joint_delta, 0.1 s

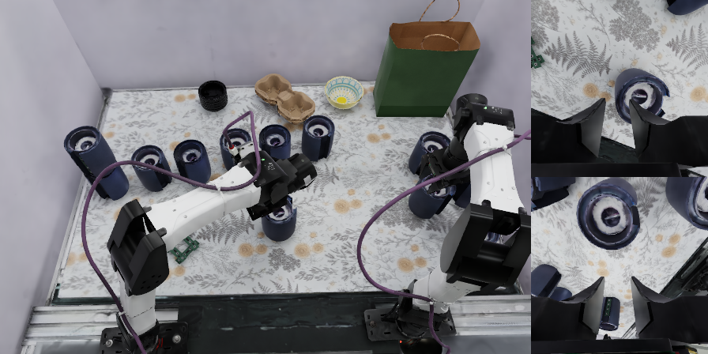R joints -19 89 83 -75 4 61, 276 -381 173, 12 -13 -98, -98 -18 -10, 35. L joints -57 109 98 -71 -33 -80, 260 17 146, 52 20 -83, 42 -91 4, 34. Camera -178 11 952, 54 -1 -84, -6 -100 -3

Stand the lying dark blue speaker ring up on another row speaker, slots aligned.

R469509515472490479499 L500500500500500500499
